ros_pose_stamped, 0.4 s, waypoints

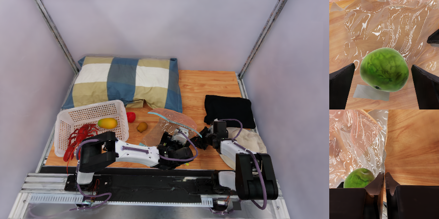R 223 -190 35, 46 53 -71, -43 -57 -70, 5. L 196 -92 71, 84 -17 -51, -29 -94 -16, 85. Camera -149 -38 919, 54 -1 -84, 2 -100 2
right_pose: {position: {x: 0.2233, y: -0.1903, z: 0.0351}, orientation: {x: -0.876, y: 0.300, z: -0.142, w: 0.350}}
right_gripper: {position: 0.0045}
left_pose: {position: {x: 0.1960, y: -0.0923, z: 0.0705}, orientation: {x: 0.853, y: -0.169, z: 0.494, w: 0.005}}
left_gripper: {position: 0.0854}

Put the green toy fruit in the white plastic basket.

right_pose: {position: {x: 0.2233, y: -0.1903, z: 0.0351}, orientation: {x: -0.875, y: 0.301, z: -0.144, w: 0.352}}
right_gripper: {position: 0.0000}
left_pose: {position: {x: 0.2000, y: -0.0922, z: 0.0525}, orientation: {x: 0.884, y: -0.174, z: 0.434, w: 0.014}}
left_gripper: {position: 0.0864}
